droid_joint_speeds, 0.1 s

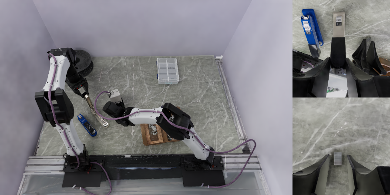R joints 65 130 89 -5 35 29, 305 157 27, 76 28 -59, 36 -93 2, 30. L joints 8 113 109 -90 3 -34, 328 318 163, -6 -6 -100, 66 -75 1, 27. Camera -177 12 962, 51 -2 -86, -2 -100 2

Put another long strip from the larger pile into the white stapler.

[0.00, 0.03, 0.06, -0.10, 0.03, 0.03, 0.73, 0.00, 0.00, 0.00, 0.00, 0.00, 0.00, 0.82]
